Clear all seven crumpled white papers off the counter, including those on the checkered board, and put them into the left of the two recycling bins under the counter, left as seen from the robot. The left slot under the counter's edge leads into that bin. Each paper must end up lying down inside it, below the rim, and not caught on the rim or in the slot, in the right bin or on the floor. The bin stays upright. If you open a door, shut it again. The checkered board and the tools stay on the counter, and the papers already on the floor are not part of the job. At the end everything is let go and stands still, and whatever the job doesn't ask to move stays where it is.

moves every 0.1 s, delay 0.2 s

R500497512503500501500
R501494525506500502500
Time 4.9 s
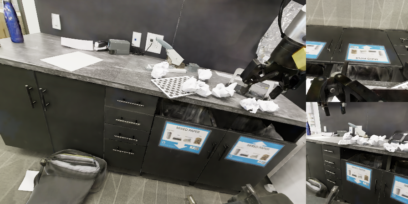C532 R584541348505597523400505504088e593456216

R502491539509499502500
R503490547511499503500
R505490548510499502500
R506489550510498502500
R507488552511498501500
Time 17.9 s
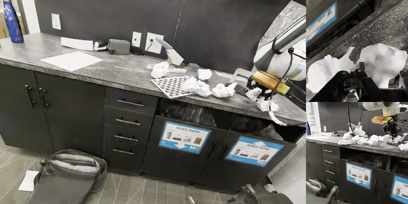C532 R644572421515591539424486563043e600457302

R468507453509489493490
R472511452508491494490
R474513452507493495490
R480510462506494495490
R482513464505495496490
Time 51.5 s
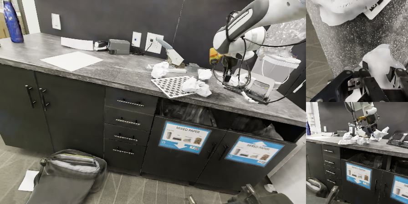C532 R612570441527595516525477594033e582469318

hold
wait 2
R499500495499496500490
R498501491498492501490
R497503486497489502490
R496503482497487503490
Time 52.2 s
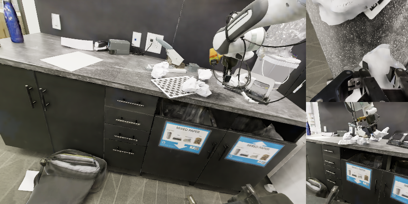C532 R612570441527595516522478595033e582469318

R494503474497482504490
R491502469497477505490
R489501464497474506490
R487501461498472506490
R486500460498471506490
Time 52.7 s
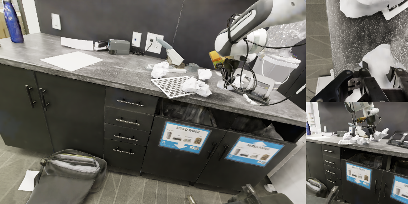C532 R612572436524596515500485599033e584466315

R485501460499471505490
R484501460500471505490
R484502460501471504490
R484502460501471503490
R484503460502472503490
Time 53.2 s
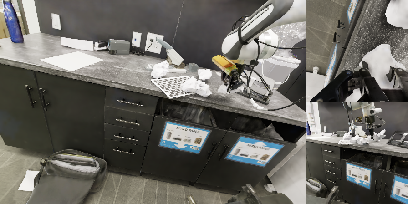C532 R610574425516597517465490593032e588460307

R484503461502472502490
R485503462503472501490
R486504463503471500490
R486504463504472500490
R486506464504472499490
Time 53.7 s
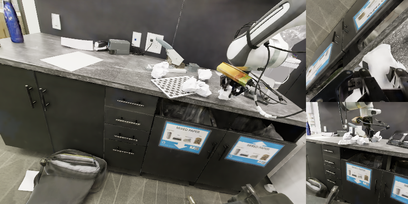C532 R607577414511597520434492575032e591455300

R487507464505472498490
R487508464505472497490
R487509465505472497490
R487512465506473496490
R487514466506473496490
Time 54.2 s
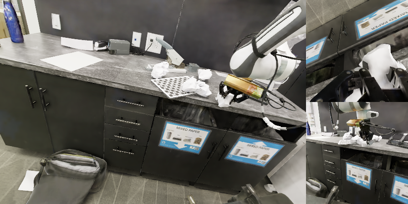C532 R604583405507597525411495546032e592452296

R487522467507473495490
R487527467508473494490
R488535472509477495490
R487544476509480496490
R487550481509483497490
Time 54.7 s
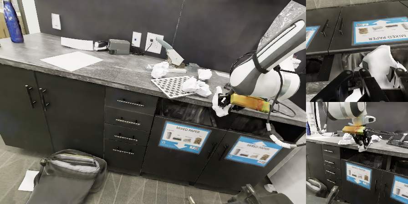C532 R601591396504594534401500513032e593453297

R490550495511486497490
R492548506513487497490
R493546515515488498490
R495534515512491498490
R498530525514493498490
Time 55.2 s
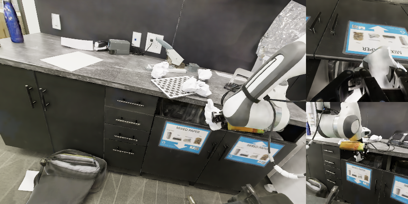C532 R597609393501589545400504495032e595462310

R499525535516494497490
R499523541518494497490
R500521546519495497490
R500519549520496496490
R499513542518497497490e493549529
